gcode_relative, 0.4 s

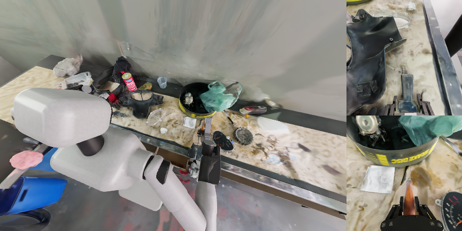R 380 -403 74, 71 8 -69, 11 -99 0, 25. L 341 361 39, 3 -61 -79, -100 -4 -1, 49. Camera -21 -293 850, 50 16 -85, 31 -95 0

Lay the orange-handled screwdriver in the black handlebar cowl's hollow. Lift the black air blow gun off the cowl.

T1 G91 G1 X0.0 Y0.0 Z0.0 A0.0 B0.0 C0.0 S0.0
T2 G91 G1 X-0.9 Y-10.5 Z-17.1 A-1.0 B0.0 C-2.0 S49.6
